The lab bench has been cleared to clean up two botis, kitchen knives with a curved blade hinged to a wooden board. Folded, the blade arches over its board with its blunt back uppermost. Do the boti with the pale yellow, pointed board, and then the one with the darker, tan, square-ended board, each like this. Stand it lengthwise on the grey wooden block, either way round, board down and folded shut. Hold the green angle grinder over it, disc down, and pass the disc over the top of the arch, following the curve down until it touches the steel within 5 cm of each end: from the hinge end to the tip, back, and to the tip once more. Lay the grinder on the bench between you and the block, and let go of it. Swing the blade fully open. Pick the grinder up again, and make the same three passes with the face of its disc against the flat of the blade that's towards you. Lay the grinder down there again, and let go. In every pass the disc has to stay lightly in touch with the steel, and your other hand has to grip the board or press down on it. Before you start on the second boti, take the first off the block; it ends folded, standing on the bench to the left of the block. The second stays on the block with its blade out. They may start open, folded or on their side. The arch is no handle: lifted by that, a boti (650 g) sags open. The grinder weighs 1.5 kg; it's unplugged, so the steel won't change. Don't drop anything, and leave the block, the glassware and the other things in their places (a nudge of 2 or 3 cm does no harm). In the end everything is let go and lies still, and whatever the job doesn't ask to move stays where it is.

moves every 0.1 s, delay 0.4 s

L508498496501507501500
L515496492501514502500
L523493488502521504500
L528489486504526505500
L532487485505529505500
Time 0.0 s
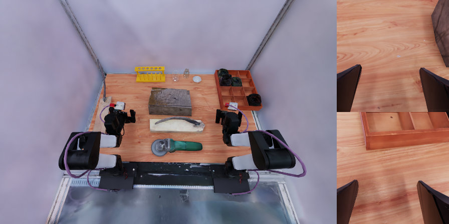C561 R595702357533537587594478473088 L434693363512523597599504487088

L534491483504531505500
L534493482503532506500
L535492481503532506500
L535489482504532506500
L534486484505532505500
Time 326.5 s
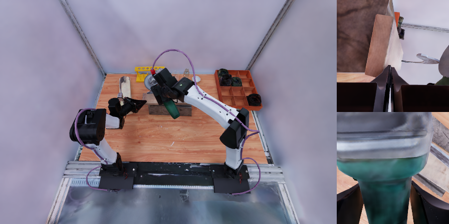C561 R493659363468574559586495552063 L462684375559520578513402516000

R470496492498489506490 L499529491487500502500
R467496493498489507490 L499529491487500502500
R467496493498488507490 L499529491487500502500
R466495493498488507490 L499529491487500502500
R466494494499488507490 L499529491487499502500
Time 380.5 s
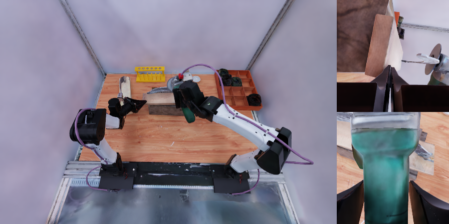C561 R519654358477554581596498528063 L462684375559520578513402516000

R529524514503518495490 L499529491487500502500
R529525514502518494490 L499529491487500502500
R530526514502518494490 L499529491487500502500
R531527514502518494490 L499529492487499502500
R533528513502518493490 L498529492487499502500
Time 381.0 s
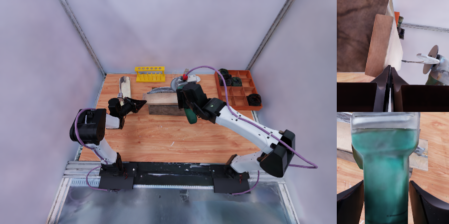C561 R523655358481553583597499523063 L462684375559520578513402516000

R534529513501519493490 L498529492487499502500
R531528513501518492490 L499529491487500502500
R529529513501517493490 L499529491487500502500
R528529511501516493490 L499529491487500502500
R528531509501516493490 L499529492487499502500
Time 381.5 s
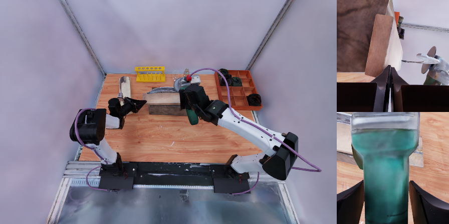C561 R526656357485552584598501517063 L462684375559520578513402516000

R529532509500516492490 L498529492487499502500
R530532510500516492490 L499529492487499502500
R530533510500516492490 L499529491487499502500
R531534510500517492490 L499528491488500502500
R532535509500517491490 L499529491487500502500
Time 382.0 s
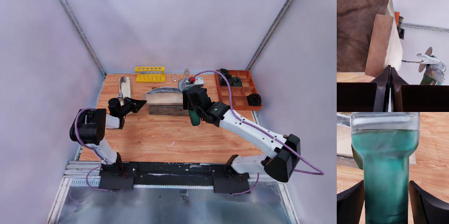C561 R530658357490551585599501511063 L462684375559520578513402516000

R532535509499517491490 L499529491487499502500
R531535508499516491490 L499529492487499502500
R530535508499516491490 L498529492487499502500
R529535507499515491490 L499529491487500502500
R527534507499514492490 L499529491487500502500
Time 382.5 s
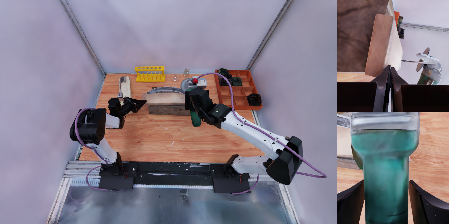C561 R534660356493551586600502507063 L462684375559520578513402516000

R527535507499514492490 L499529491487499502500
R526535507499514492490 L498529492487499502500
R523529507499513492490 L498529492487499502500
R519522507500511492490 L499529491487499502500
R516517507500510493490 L499529491487499502500
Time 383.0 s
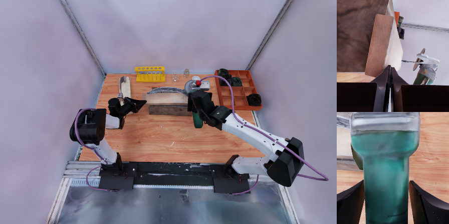C561 R538663356498551586600501501063 L462684375559520578513402516000

R515513507500509493490 L499529491487499502500
R514509507500509494490 L499529492487499502500
R513506507500508495490 L499529491487499502500
R510502508501508496490 L498529491487499502500
R508498510502507496490 L498529492487499502500
R506494511502507498490 L499529492487499502500
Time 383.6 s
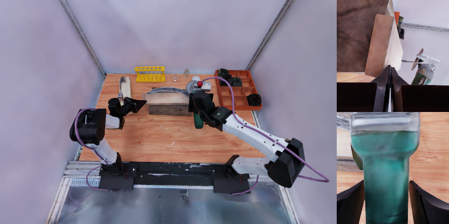C561 R540664356500551586600501499063 L462684375559520578513402516000

R504490512503506498490 L499529491487499502500
R502487513504506499490 L499529491487499502500
R501485514504506500490 L499529491487499502500
R501487514504506500490 L499529491487499502500
R502491514503506499490 L499529491487499502500
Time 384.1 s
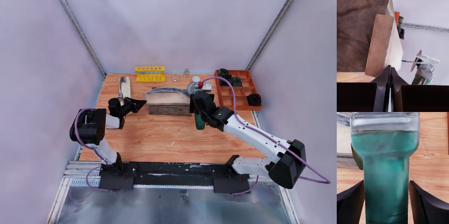C561 R541664355500553585600500500063 L462684375559520578513402516000

R502496513503506499490 L499529491487499502500
R503499513502506498490 L498529492487499502500
R503501513502506498490 L499529491487499502500
R503501513502507498490 L499529491487499502500
R502500514503507498490 L499529492487499502500
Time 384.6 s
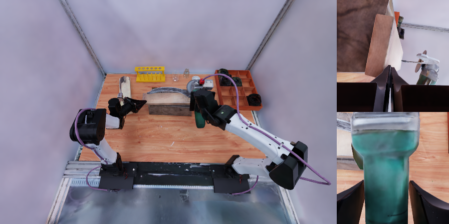C561 R540659355498551586600502500063 L462684375559520578513402516000

R503499514503507498490 L499529491487499502500
R503499515504507498490 L498529491487499502500
R502500514504507498490 L499529491487499502500
R503503512503506498490 L499529491487499502500
R503502510503505499490 L499529491487499502500
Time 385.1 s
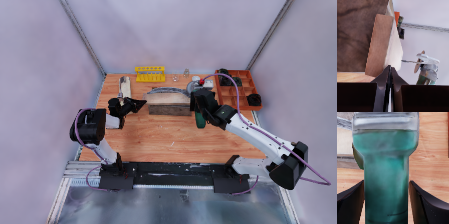C561 R540659354498552585600502501063 L462684375559520578513402516000

R502497507504504501490 L498529491487499502500
R501493506505503502490 L499529491487499502500
R500492506505502503490 L499529491487499502500
R499493505504501503490 L499529491487499502500
R497493505504500503490 L499529491487499502500
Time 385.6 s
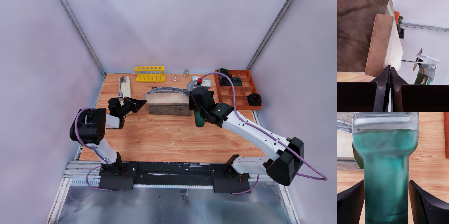C561 R541661356503553585600498498063 L462684375559520578513402516000

R496493504504500503490 L498529492487499502500
R495493504504500504490 L499529491487499502500
R495494504504499504490 L499529491487499502500
R496498504504499504490 L499529491487499502500
R496501504504499504490 L499529491487499502500
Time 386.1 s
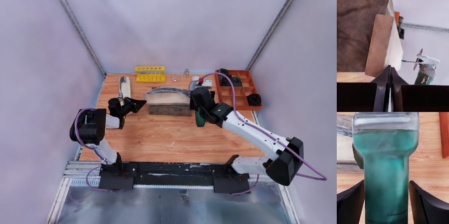C561 R542661357506552585600497495063 L462684375559520578513402516000

R497505504504499504490 L499529491487499502500
R498509504505499503490 L499529492487499502500
R499512503504499503490 L499529491487499502500
R500511503504499503490 L498529491487499502500
R495504502504498503490 L499529491487499502500
R490499501503495504490 L499529491487499502500
R485497499502493504490 L499529491487499502500
R482497498501492504490 L498529492487499502500
R481497498500491504490 L498529492487499502500
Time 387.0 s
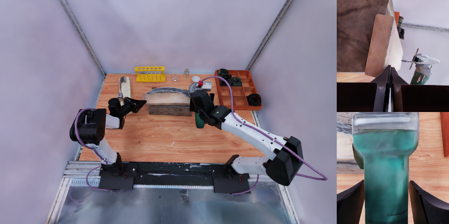C561 R543665357507552585600497494063 L462684375559520578513402516000

R478494498500490504490 L499529491487499502500
R475491499500489504490 L499529491487499502500
R473488499500489504490 L498529492488499502500
R471485499500488504490 L499529492487499502500
R468484500500487504490 L499529491487499502500
R467484501500486504490 L499529491487499502500
R468487502500486504490 L499529491487499502500
R469489502499487503490 L499529491487499502500
R469490502499487502490 L499529491487499502500
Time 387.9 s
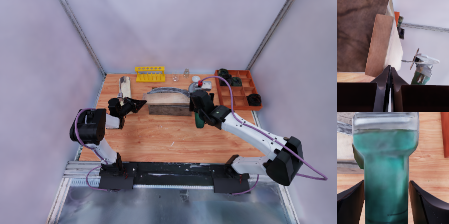C561 R541664357505552585600497496063 L462684375559520578513402516000

R468490502499487502490 L498529492487499502500
R467489502499487503490 L499529491487499502500
R467488502499486504490 L499529491487499502500
R466488501499486504490 L499529491487499502500
R469491501499487504490 L499529491487499502500
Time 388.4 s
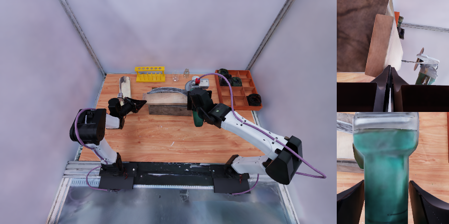C561 R537660357500551586600498501063 L462684375559520578513402516000

R469491501500487504490 L499529491487499502500
R468492501500487504490 L499529491487499502500
R466491502500486504490 L499529491487499502500
R463489502500485505490 L499529491487499502500
R460488502501484505490 L499529491487499502500
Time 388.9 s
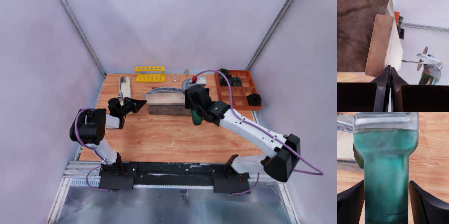C561 R534657358497551586600498505063 L462684375559520578513402516000

R460488501501484506490 L499529491487500502500
R460488501501484506490 L499529491487500502500
R460488503501484506490 L499529491487500502500
R460487503501484506490 L499529492487499502500
R459486503501484507490 L498529492487499502500
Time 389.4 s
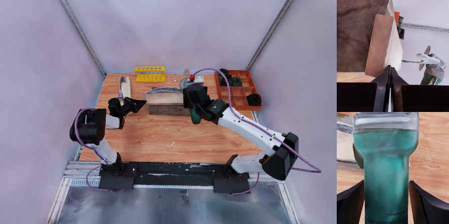C561 R531656359494551586600497509063 L462684375559520578513402516000

R460487502502484507490 L498529492487499502500
R459487501502484507490 L499529491487500502500
R459488501502483507490 L499529491487500502500
R456488502502482507490 L499529491487500502500
R453488502502482508490 L499529492487499502500
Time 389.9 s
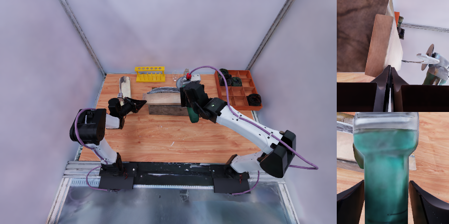C561 R527654360490551585599497514063 L462684375559520578513402516000

R451488501502481508490 L498529492487499502500
R450488500502480508490 L498529492487499502500
R449488500502480508490 L499529491487500502500
R449489499501479508490 L499529491487500502500
R450488499501480509490 L499529491487499502500
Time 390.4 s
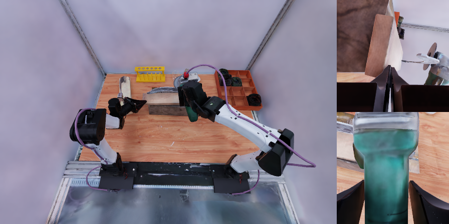C561 R525653361487551585598496517063 L462684375559520578513402516000

R454489499501481509490 L499529492487499502500
R455489499502482509490 L498529492487499502500
R454489498502482508490 L499529491487500502500
R452488498502481508490 L499529491487500502500
R450488498502480509490 L499529491487500502500
